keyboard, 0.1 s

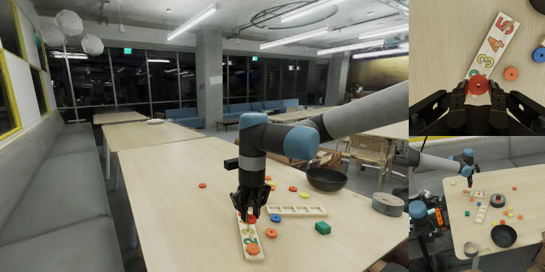R 128 374 527, 0 100 0, 90 0 44, 33. Camera 477, -1 24 97, 100 3 0

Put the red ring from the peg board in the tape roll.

> d6 w46 x33
